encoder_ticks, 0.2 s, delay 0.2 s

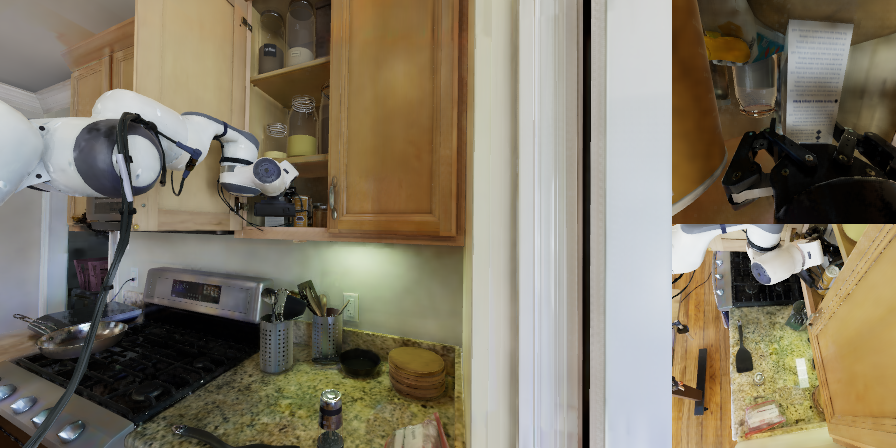R joints 4 34 11 -62 85 161 -92, 893 190 637, 84 54 -8, -54 84 0, 88. Camera 48 -461 519, 90 43 1, 43 -90 2
2093,2432,2171,1348,3020,3878,996,88

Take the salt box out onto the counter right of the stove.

2132,2454,2164,1380,3012,3951,1012,88
